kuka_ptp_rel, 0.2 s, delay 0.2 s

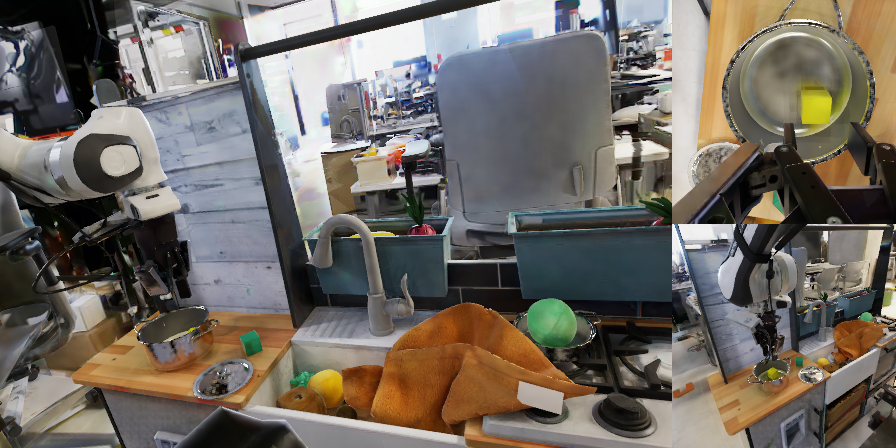R joints 37 67 -27 -70 32 129 80, 697 229 107, -1 -1 -100, 97 23 -2, 44. Camera 171 -366 420, 86 41 -30, 37 -91 -18

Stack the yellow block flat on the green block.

PTP_REL {A1 -0.03, A2 -0.13, A3 0.04, A4 -0.19, A5 0.13, A6 0.04, A7 -0.34}
GRIP(42.9)
